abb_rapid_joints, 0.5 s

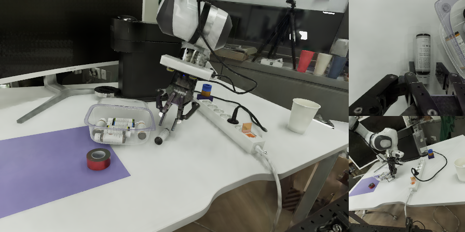R joints -11 39 2 -111 28 131 16, 544 -22 40, -18 39 -90, 75 64 13, 36. Camera 54 282 335, 76 -50 -42, -50 -86 12
MoveAbsJ [-11.4,38.9,2.2,-110.8,27.6,131.2,15.8], vmax, fine, tool0;
g_MoveTo 35.9;

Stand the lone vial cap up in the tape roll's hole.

MoveAbsJ [-11.4,41.3,2.5,-110.0,28.1,133.8,15.1], vmax, fine, tool0;
g_MoveTo 36.4;
